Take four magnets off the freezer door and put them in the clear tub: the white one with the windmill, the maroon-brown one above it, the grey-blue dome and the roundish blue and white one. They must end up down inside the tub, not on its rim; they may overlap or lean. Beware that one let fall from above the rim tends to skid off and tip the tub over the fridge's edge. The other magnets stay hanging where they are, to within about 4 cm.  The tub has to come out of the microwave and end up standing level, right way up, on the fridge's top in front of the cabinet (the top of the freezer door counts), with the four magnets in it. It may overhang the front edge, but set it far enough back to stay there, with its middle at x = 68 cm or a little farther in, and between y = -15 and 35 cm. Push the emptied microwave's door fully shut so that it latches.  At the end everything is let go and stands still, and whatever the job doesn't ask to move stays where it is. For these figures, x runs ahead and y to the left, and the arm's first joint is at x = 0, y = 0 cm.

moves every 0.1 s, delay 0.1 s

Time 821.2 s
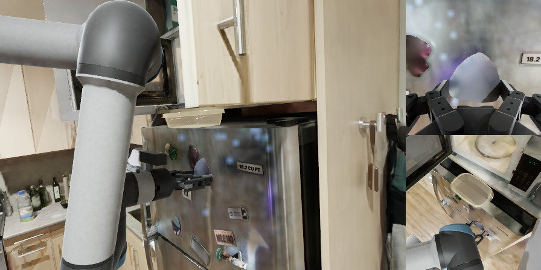C506 R493540407576514563564500423073

R453433509480500524490
R459429519479500526490
R463427526478500526490
R465426530478499527490
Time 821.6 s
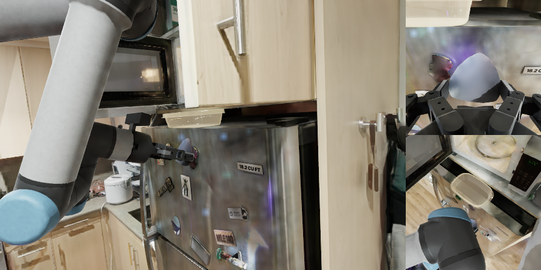C506 R483523409571539559564500423073

R466425532478499527490
R466425532478499527490
R469428534477499527490
R473431535477500527490
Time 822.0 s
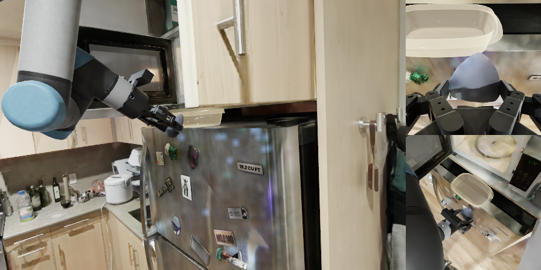C506 R477505417559564550564501423073

R483441537477500527490
R493450539477500528490
R507461543476500528490
R519470546476500529490
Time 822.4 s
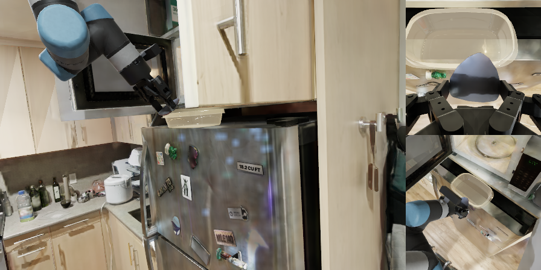C506 R474493426543583536564501423073

R528482549475500529490
R535491550475500529490
R531512542477499528490
R525532533479499526490
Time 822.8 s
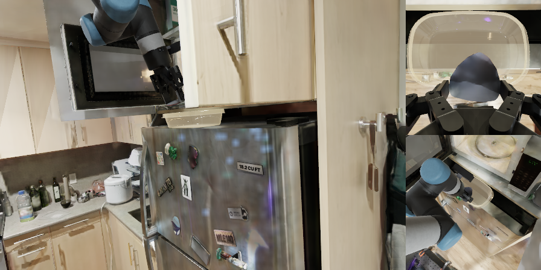C506 R481489437522596518564500423073

R515549522482499522490
R508561513485500518490
R503555507490500512490
R500546503493500507490
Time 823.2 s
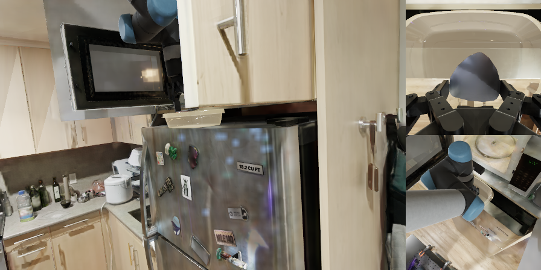C506 R485500442505600504564500423073

R499532502496500504490
R499520501498500502490
R498512501499500501514
R499506501499500501512
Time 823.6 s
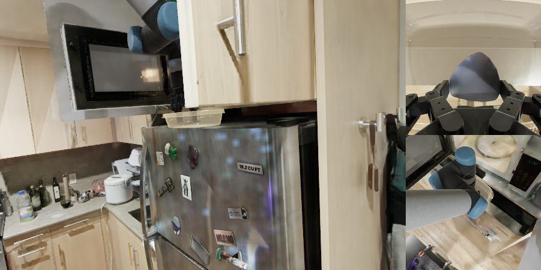C506 R485507442502600502564500423073

R499504501499500501512
R499503501499500500512
R499502501500500500509
R499502501
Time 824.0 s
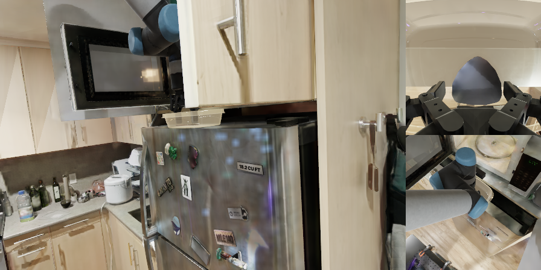C506 R485508442501600501564500423085

hold
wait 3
R499492499
R499485499
R498464498
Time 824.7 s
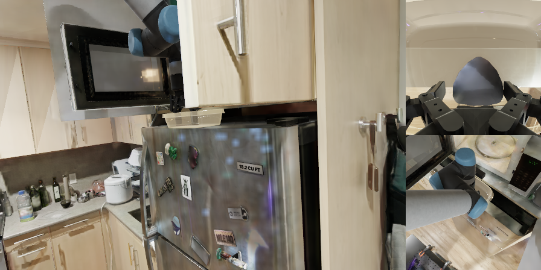C506 R485508443501600501564500423085

R497444497501500499500
R489437490506500492500
R481436483511500486500
R467453472520500475494
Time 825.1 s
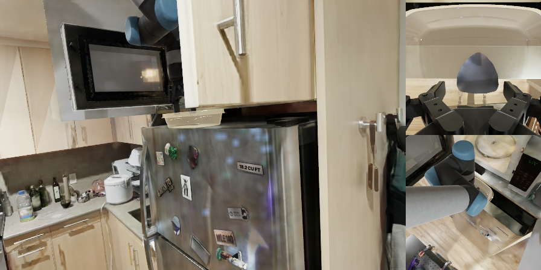C506 R483496442504600504564500423085

R458469465526500468494
R462482468523500471494
R460503469525500469490
R462518473524500469500
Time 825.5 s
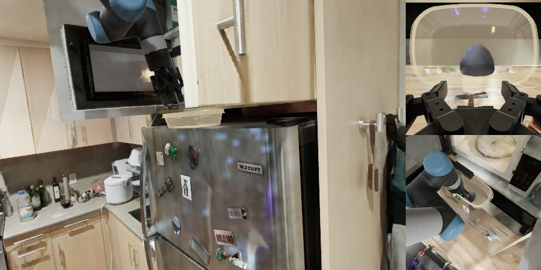C506 R475490435527594522564500423079

R469520479520500475500
R474544486519500476500
R478564493518500477500
R483585500517500479500
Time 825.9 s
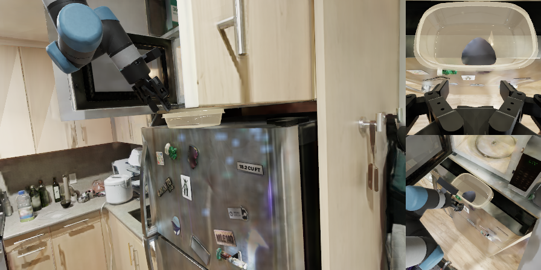C506 R468499431546581538564500423075

R486599505517500479500
R487607508516500480500
R487612510516500481500
R487614512515500481500
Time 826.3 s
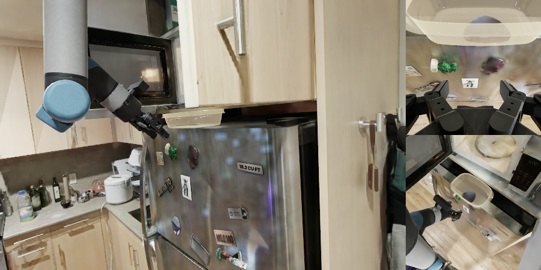C506 R465522432558566548564500423075

R487615513515500482500
R487615518514500482500
R487614522514500483500
R487613529513500484500
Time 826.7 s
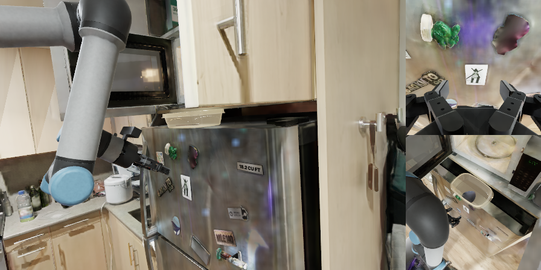C506 R463550437567550555564500423075

R487611534512500485500
R487608542510500487500
R487605548509500488500
R487596550507500490500
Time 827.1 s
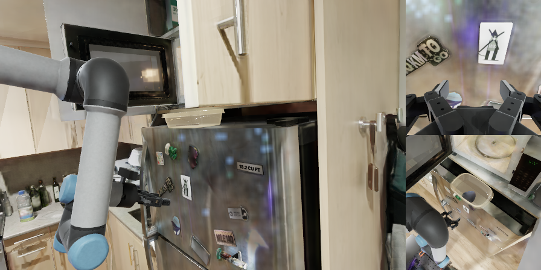C506 R460577445572536560564499423075

R488588551506500492500
R490569542505500494500
R493553534504500496500
R496534522502500497500
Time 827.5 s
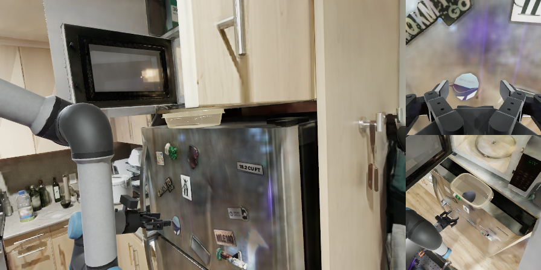C506 R457597457574528562564499423075

R498520513
R499510507
R500505504
R501502502
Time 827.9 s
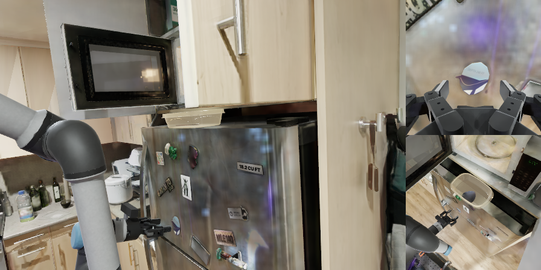C506 R456602460574526562564499423075

R501501501
hold
hold
hold
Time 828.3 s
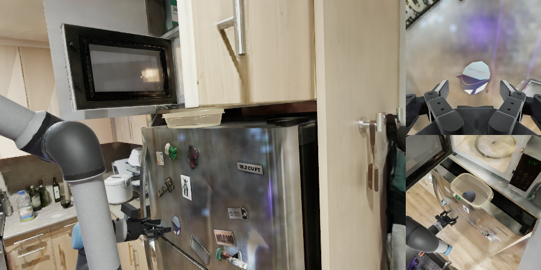C506 R456602460574526562564499423075

hold
R504502504502500499500
R507505507503500498500
R516509515505500496500
R524513522507500494500
R526511523506500494500
R525508521505500496500
